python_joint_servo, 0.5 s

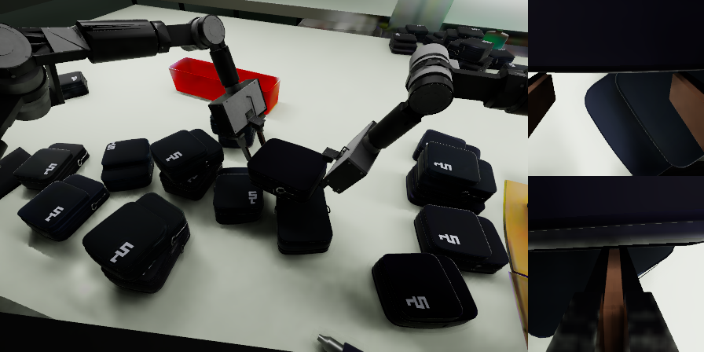R joints 10 78 -4 -89 93 66 16, 547 -92 154, 19 35 -92, 88 -47 0, 0. L joints -19 89 32 -48 34 -77 -98, 641 88 162, -16 -31 -94, -89 46 0, 61. Torso joints 474. Base. Head 6 47. Camera 132 8 612, 68 8 -73, 11 -99 0
right.servo_j([0.167, 1.356, -0.069, -1.555, 1.627, 1.145, 0.275])
right.gripper.move(0.000)
left.servo_j([-0.331, 1.553, 0.566, -0.846, 0.587, -1.346, -1.704])
left.gripper.move(0.061)
torso.move(0.474)
base.move(0.000, 0.000, 0.000)
head.move(0.105, 0.820)

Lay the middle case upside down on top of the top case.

right.servo_j([0.167, 1.356, -0.067, -1.555, 1.625, 1.141, 0.275])
left.servo_j([-0.330, 1.555, 0.561, -0.843, 0.583, -1.348, -1.703])
base.move(0.000, 0.000, 0.015)
